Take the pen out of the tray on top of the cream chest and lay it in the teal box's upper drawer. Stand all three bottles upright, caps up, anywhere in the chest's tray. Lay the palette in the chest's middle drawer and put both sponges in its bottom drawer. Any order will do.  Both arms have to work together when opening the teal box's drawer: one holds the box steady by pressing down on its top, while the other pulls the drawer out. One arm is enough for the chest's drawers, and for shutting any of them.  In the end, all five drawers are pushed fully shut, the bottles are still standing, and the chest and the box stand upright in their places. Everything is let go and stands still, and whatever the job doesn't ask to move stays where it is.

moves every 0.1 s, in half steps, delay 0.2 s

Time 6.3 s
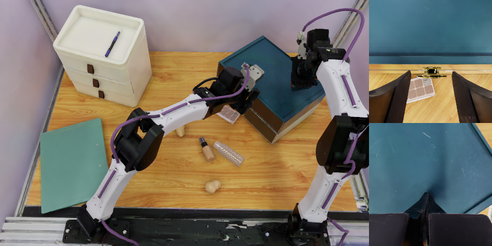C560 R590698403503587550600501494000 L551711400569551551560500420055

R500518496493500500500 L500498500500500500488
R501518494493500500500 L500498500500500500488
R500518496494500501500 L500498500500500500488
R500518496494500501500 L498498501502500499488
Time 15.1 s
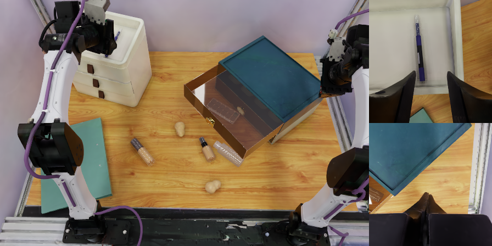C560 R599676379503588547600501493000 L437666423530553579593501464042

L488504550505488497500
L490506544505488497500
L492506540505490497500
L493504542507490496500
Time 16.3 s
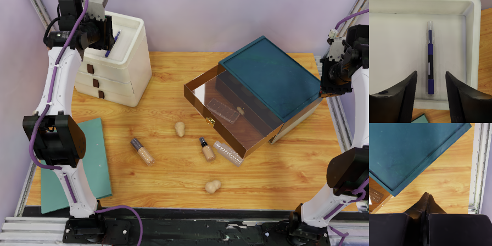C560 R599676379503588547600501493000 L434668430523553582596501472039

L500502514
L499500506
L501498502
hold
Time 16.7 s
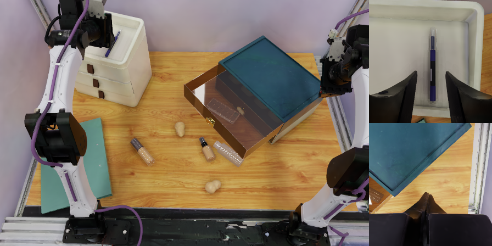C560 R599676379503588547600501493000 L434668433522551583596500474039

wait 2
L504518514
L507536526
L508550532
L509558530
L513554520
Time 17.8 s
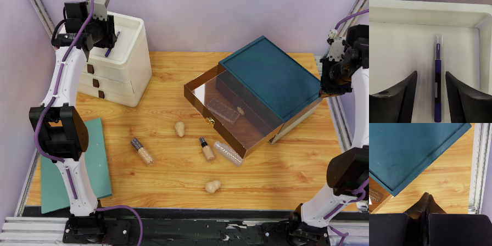C560 R599676379503588547600501493000 L433674439521549585597501475039

L513528494494502499500
L513530494493502500494
L512532493493502500494
L512526493493502500488
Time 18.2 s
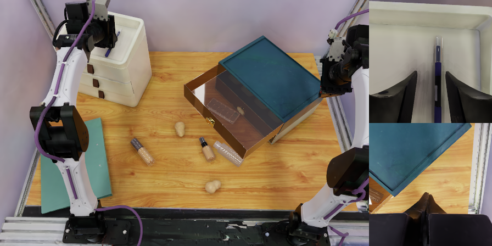C560 R599676379503588547600501493000 L433675439521548585597501475038

L508518495494502499488
L502504496497500499488
L498504497497500499488
L498504497497500499488
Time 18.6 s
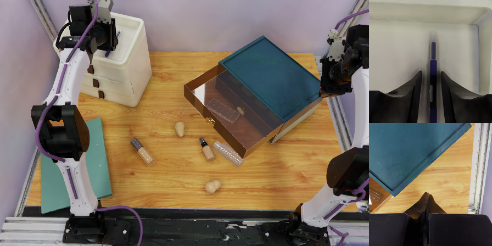C560 R599676379503588547600501493000 L435678439522550584597500474023

L498504497497500499490
L498504497498500501492
L498504497498500501494
L498504497498500501495
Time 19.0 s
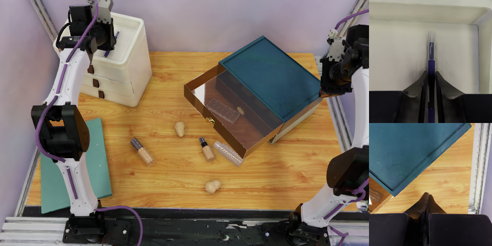C560 R599676379503588547600501493000 L435678439522550584597500474010

L498504497497500499495
L498480497497500499504
L500454496
L500430496
L499410498
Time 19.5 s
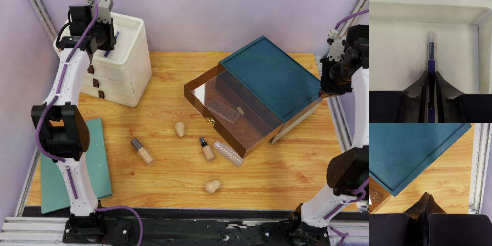C560 R599676379503588547600501493000 L435677439522550583597500474010

L500428496
L499458491
L499490491
L500496496
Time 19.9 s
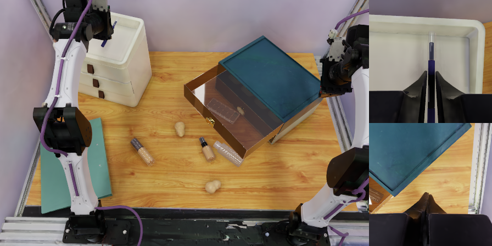C560 R599676379503588547600501493000 L435667439522550584597500474010

L498488501
L499482503
L499476506507500500500
L499478506507500500500
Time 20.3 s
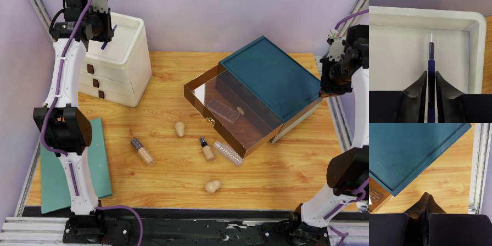C560 R599676379503588547600501493000 L435669438522553582597499474010

L499482503506500501500
L499494503
hold
hold
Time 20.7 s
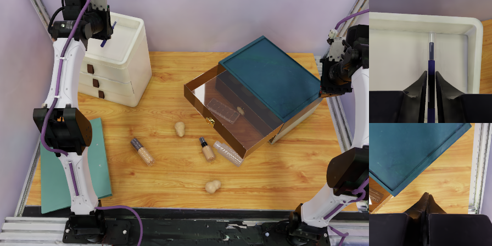C560 R599676379503588547600501493000 L435666438522551583597500474010

hold
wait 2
L520486490502494499500
L538470479502490499500
L563462468502486499500
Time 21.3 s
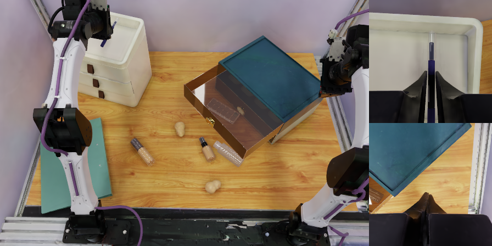C560 R599676379503588547600501493000 L435666438522551583597500475010

L580454458501484497500
L582450447502482496500
L575452442502480496500
L567462442502478496500
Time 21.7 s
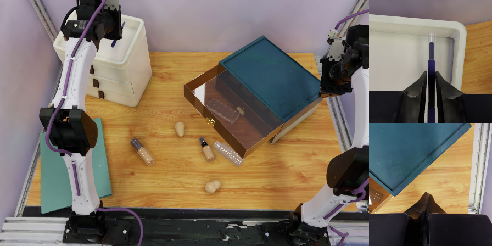C560 R599676379503588547600501493000 L445665437519552583598500478010

L565474446502478496500
L565492450501478497500
L567500456501480497500
L566500462503480498500
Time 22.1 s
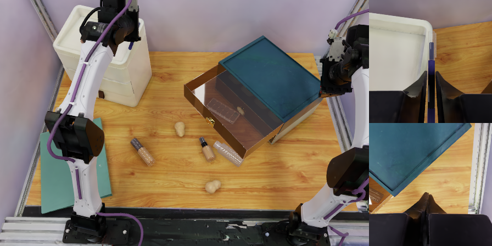C560 R599676379503588547600501493000 L459662430515552584599499483010

L564496463507480496500
L562498464508480497500
L561498465510482496500
L560496468511482495500
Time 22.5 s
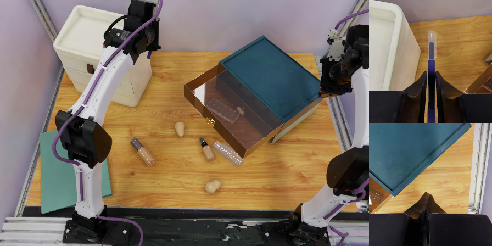C560 R599676379503588547600501493000 L473667425510555583599500488010

L560502468510482494500
L559506470508484495500
L560510472508484495500
L561520474507484496500
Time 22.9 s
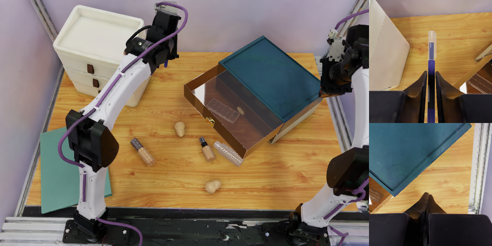C560 R599676379503588547600501493000 L486671420506553584600500493010

L561538476503484498500
L565554479500484500500
L566566481498484501500
L565564479498484501500
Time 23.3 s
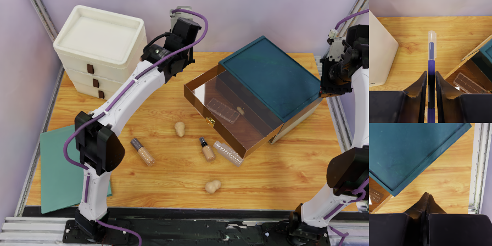C560 R599676379503588547600501493000 L496671416505550586600498496010

L565550479502486499500
L565534479503486498500
L564524482505484497500
L563526480506484499500
